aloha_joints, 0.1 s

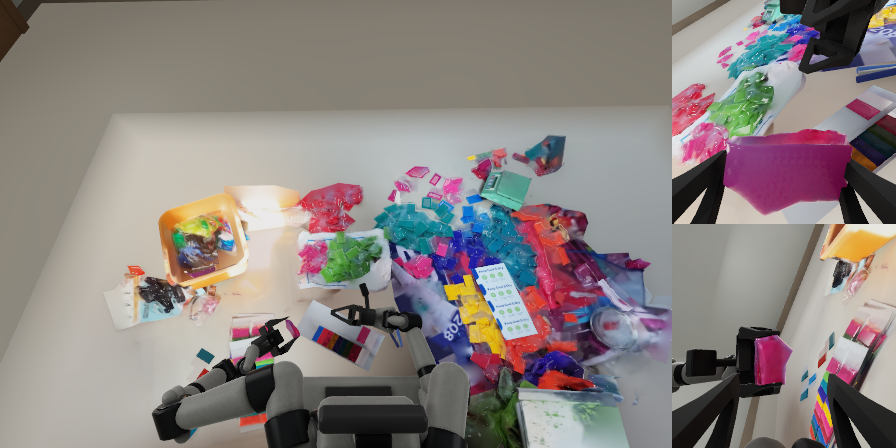R joints 10 15 -13 -102 48 57 -50, 389 71 202, 13 99 4, 36 0 -93, 55. L joints 2 82 -43 -104 15 -47 -4, 339 213 199, 59 -77 -24, -79 -50 -35, 66. Camera -89 49 1465, 55 1 -83, 0 -100 -2
[0.027, 1.426, -0.750, -1.817, 0.261, -0.815, -0.074, 0.73, 0.172, 0.263, -0.230, -1.778, 0.832, 0.996, -0.868, 0.61]

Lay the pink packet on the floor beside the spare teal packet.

[0.019, 1.540, -0.787, -1.833, 0.340, -0.805, -0.076, 0.69, 0.185, 0.316, -0.194, -1.860, 0.843, 1.056, -0.780, 0.58]
